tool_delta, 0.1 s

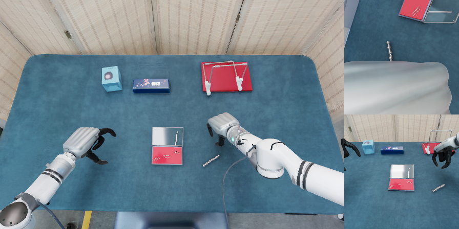R 156 784 224, -29 87 -41, -35 30 89, 30, tips -15 95 113, -35 126 136, -34 87 88, -48 86 75, -63 84 62. L -219 717 172, 69 71 -15, 21 0 98, 85, tips 12 82 130, 28 157 138, 35 91 91, 42 91 65, 60 93 55. Camera 867, -1 92 38, 100 1 0

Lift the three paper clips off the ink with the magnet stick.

R487480516492489493505t500500500i500500500 L500500500500500500506t500500500i500500500
